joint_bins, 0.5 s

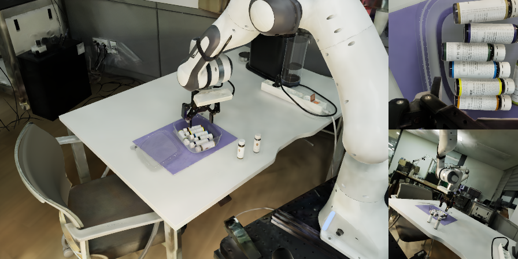R joints 16 39 -11 -109 14 146 5, 623 53 68, 0 1 -100, 18 98 1, 85. Camera -307 679 836, 69 -44 -58, -54 -84 0

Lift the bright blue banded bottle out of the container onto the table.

128 135 129 132 129 131 128 248
